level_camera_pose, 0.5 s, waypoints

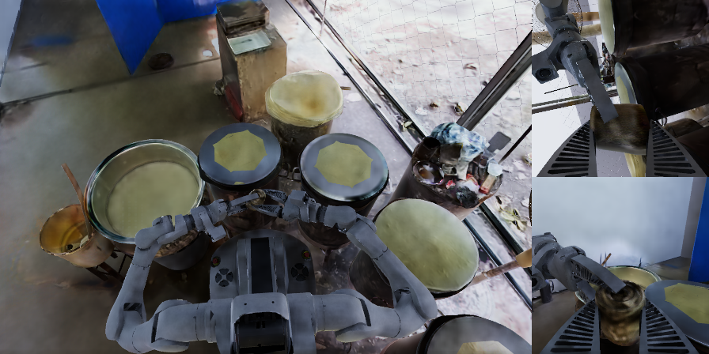R -49 996 576, -91 20 36, 37 0 93, 59. L -74 1009 575, 87 20 46, -28 96 10, 79. Camera 1504, -2 83 56, 100 2 0
R488749394409520536537500593059 L482752394587520546472596510079

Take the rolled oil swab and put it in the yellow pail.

R488749393409520536537501593097 L482752393587520545473596510059
